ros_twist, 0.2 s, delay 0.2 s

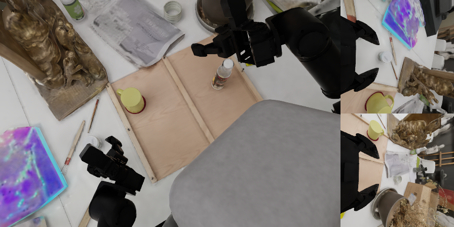R 492 -231 252, 70 12 -70, 17 -99 0, 92. L 343 265 79, 62 35 -70, 50 -87 0, 84. Camera 155 62 898, 23 -11 -97, -45 -89 0

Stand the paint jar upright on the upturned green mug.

right_twist: {linear: {x: 0.001, y: 0.002, z: -0.001}, angular: {x: 0.00, y: 0.00, z: 0.00}}
right_gripper: {position: 0.092}
left_twist: {linear: {x: 0.031, y: 0.016, z: -0.033}, angular: {x: 0.00, y: 0.00, z: 0.00}}
left_gripper: {position: 0.084}
